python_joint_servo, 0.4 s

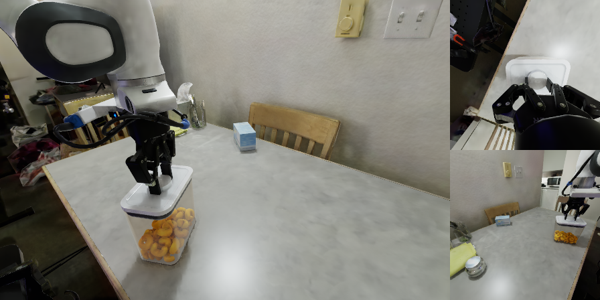R joints -15 -1 8 -144 0 143 52, 461 -59 169, 0 -1 -100, 87 50 0, 50. Camera 282 -429 440, 63 62 -46, 68 -73 -4
arm.servo_j([-0.262, -0.012, 0.136, -2.505, -0.004, 2.497, 0.904])
arm.gripper.move(0.050)

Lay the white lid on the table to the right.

arm.servo_j([-0.256, -0.120, 0.129, -2.472, 0.023, 2.349, 0.882])
arm.gripper.move(0.010)
